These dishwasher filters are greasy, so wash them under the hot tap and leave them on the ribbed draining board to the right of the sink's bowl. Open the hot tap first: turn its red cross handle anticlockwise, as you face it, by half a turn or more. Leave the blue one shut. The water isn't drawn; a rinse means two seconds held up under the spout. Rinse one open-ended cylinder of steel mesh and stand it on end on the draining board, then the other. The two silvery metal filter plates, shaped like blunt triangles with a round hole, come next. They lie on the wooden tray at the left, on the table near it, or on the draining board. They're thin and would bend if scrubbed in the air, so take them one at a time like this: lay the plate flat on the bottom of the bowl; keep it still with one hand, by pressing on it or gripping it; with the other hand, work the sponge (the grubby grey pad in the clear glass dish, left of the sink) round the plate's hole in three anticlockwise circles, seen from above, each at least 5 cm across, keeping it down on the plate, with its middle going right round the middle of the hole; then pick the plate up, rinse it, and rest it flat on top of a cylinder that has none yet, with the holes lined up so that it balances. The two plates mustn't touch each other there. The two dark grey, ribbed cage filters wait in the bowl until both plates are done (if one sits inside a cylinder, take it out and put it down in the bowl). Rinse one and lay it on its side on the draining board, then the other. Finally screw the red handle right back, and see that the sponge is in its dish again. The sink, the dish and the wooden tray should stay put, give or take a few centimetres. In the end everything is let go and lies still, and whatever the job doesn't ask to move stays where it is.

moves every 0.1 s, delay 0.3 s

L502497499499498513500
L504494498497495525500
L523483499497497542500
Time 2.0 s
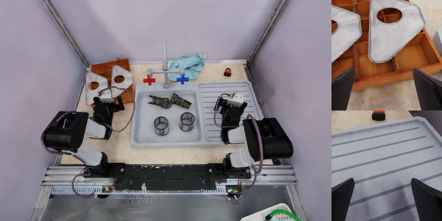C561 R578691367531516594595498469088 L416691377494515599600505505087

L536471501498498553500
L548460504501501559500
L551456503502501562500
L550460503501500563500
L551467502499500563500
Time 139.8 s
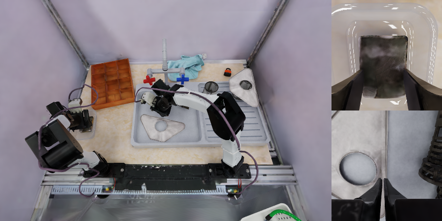C561 R484699352457590511525501597005 L376707344496583556600499508056

R493516504502501502540 L500500500500500500524
R495525502502501502532 L507489494498499496520
R499536498500501500505 L515479488495499492500
R504537493498501498500 L521451495500495485500
R505531493497501497500 L525429503505491479500
R504522495498501498500 L532427516514483466500
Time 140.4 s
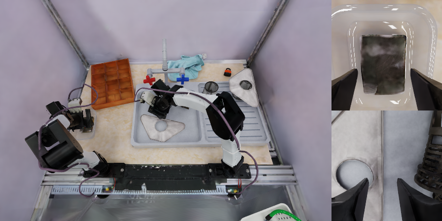C561 R482702354455588513525498597047 L377704344497584555600498508079

R504516495498501498500 L538435523519478455500
R505514494498501498500 L545455524521475446500
R506514493497501497500 L546463525522474441500
R506513493497501497500 L542465526522475445500
R506513493497501497500 L536467525523477450500
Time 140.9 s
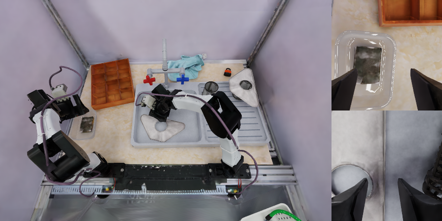C561 R482708353455588513525499597048 L383677351509570571592466522079

R506512493497501497500 L530467525522479455500
R505511494497501497500 L525467524522479459500
R505511494498501498500 L524465525522480461500
R504508495 L521464524523479462500
R503504497 L516462523524477461500
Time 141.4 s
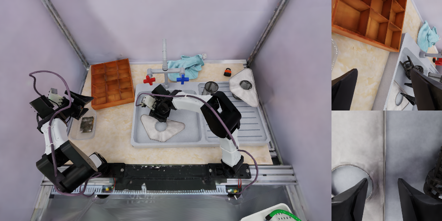C561 R482709353456589512525499597048 L396668358518543588549418530079

R502503497 L511462523525474460500
R502503497 L511464521525473460500
R502503497 L512465519525473460500
R502503497 L514475514518480468500
R502503497 L514485510513485477500
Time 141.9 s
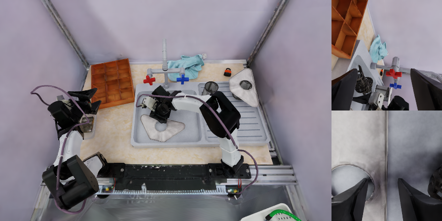C561 R483710352457589512525500597048 L408660365512517598502402517079

R502503497 L501491506508488486500
R502503497 L493498503505490492500
R502503497 L488500501503491495500
R502503497 L489501500503493497500
R502503497 L491504500502494498500
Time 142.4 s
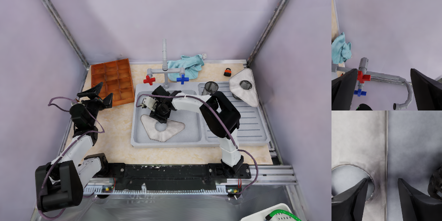C561 R483710352457589512526500597048 L418655368506504600475403505079

R502503497 L492505499501495499500
R502503497 L494505499500496499500
R502503497 L496500500
R502503497 L498498500
R502503497
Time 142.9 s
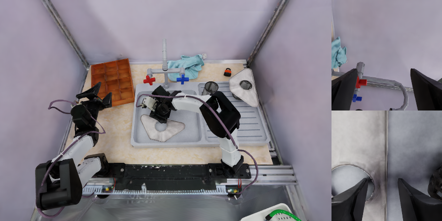C561 R483710352457589512526500597048 L416656368501503600472404503079

R502503497
R502503497
R502503497 L501502500
R502503497 L501501500
R502503497 L501501500
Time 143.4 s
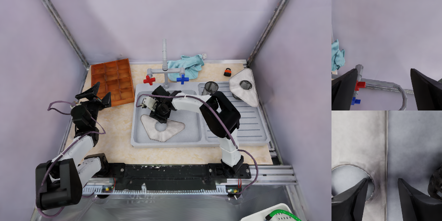C561 R483710352457589512526500597048 L415655368499501600472404501079

R502503497
R502503497
R502503497
R502502497499501499460
R502500497499501499460
R503501497499501499468
R504501498499500499483
R507489497499502497483
R510477495498503496483
R511450502504510499490
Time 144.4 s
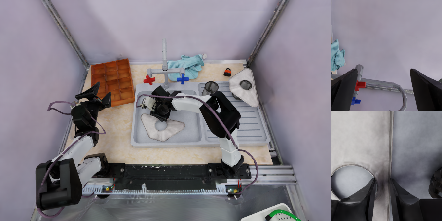C561 R482710352456589512526500597023 L415655368499501600472404501079

R512422510509516502490
R515395519519528510490
R514377527528536518490
R527379517528544521490
R543394503522549520490
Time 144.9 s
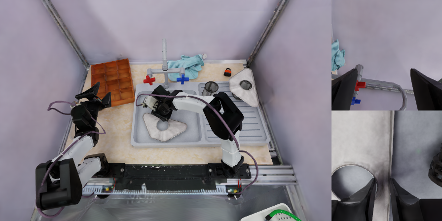C561 R487701352462590519536496593023 L415655368499501600472404501079

R553418497513550518490
R557434497507550517490
R555448517504552515490
R552456536503554513490
R540462555503550511490
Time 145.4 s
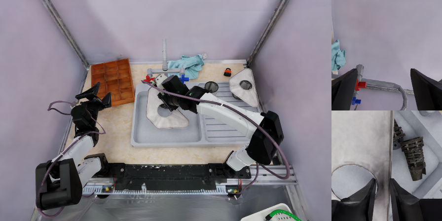C561 R498664353464571561578488561023 L415656368499502600472404501079

R531463567506546510490
R520471555506533507490
R513477540505522505490
R510478522505512503490
R509476513505508503490
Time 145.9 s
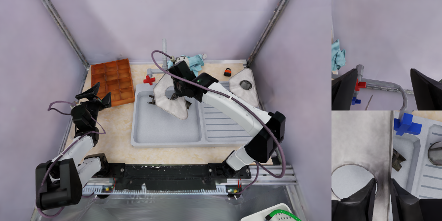C561 R510656369494569572599496511023 L415656368499502600472404501079

R509477509506506503490
R509477508506505502490
R508477509506505502490
R508478509506505502490
R507479508505504502490
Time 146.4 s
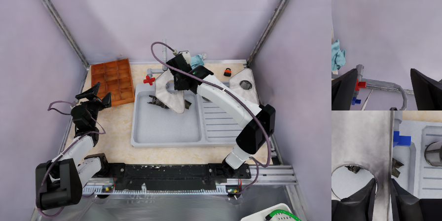C561 R511656372499569572600497505023 L415656368499502600472404501079

R505486505504503502490
R503492502
R501497499
R500497499
R500497499
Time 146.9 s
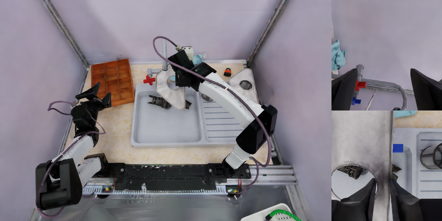C561 R513651374501566575600498500023 L415656368499502600472404501079

R500497499
R500497499
R500498499
R500498499
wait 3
R499502500
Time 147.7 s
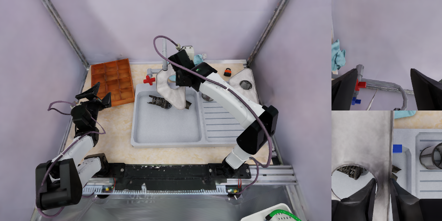C561 R513650374501565576600499500023 L415656368499502600472404501079

R499502500
R499502500
R499502500
R499502500
R499502500
R499502500
R499502500
R499502500
R499502500
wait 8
R509503496496498501490
R518504492491496502490
R540504491486495504490
R559500488483495506490
R574499491481495505490
R579502493480494504490
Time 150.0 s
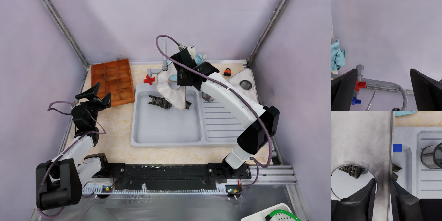C561 R516652375498570572600502500023 L415656368499502600472404501079

R575513502479494501490
R570518512480494500490
R555531525482495497490
R545544531482496495490
R528547525485496495490
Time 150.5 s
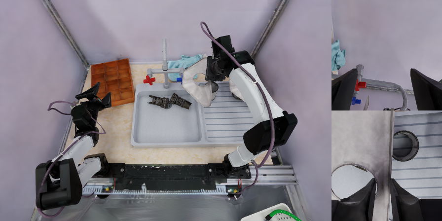C561 R551652378499582557599507492023 L415656368499502600472404501079

R516542520489496496490
R507529510494496498490
R503519507498496499490
R502513504499497499490
R501515499498497500490
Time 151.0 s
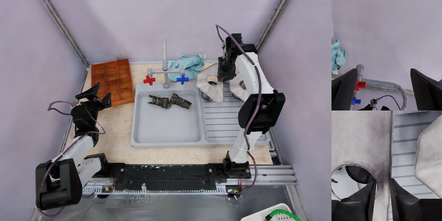C561 R564669387503591541600501490023 L415656368499502600472404501079

R500513497497498500490
R500510497497498500490
R500506498498498500490
R500505499
R500505498
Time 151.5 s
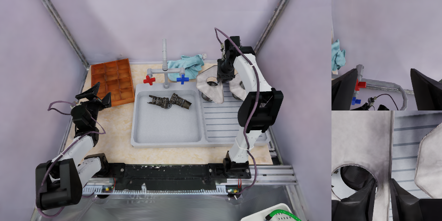C561 R565672388503591541600501491023 L415656368499502600472404501079

R500505498498498500490
R500505498498498500490
R500505498
R500504498
R500504498
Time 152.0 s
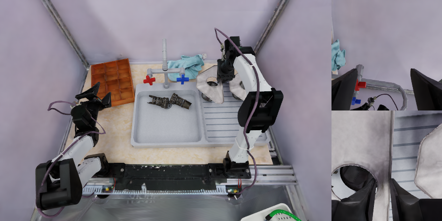C561 R565672388503591542600500491023 L415656368499502600472404501079

R500503499
R500502499
hold
hold
hold
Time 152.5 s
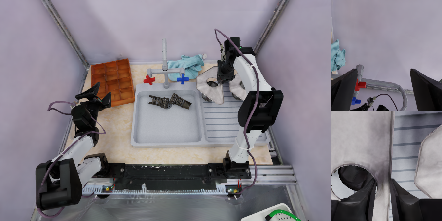C561 R565673388502591541600501493023 L415656368499502600472404501079

hold
R500503503502500499490
R501507506505500499490
R501511504504500499490
R501508503504500499490
R501498504505500499490
R501493505505500499490
R501491504505500499490
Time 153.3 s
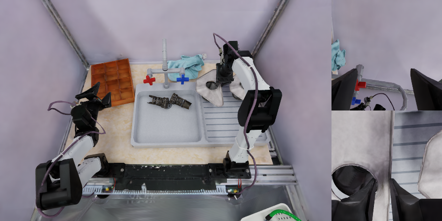C561 R565679386503592538600500493023 L415656368499502600472404501079

R501491502504500499490
R500491502504500499490
R500491501504500499490
R500491501504500499490
R500491501504500499490
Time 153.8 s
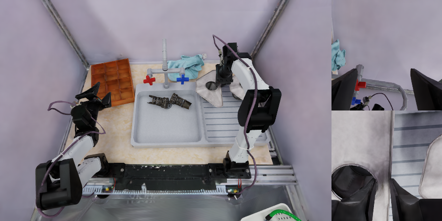C561 R565680387503592539600500493023 L415656368499502600472404501079

R500491501503500500490
R500491501
R500491501
R499492501
R500494501
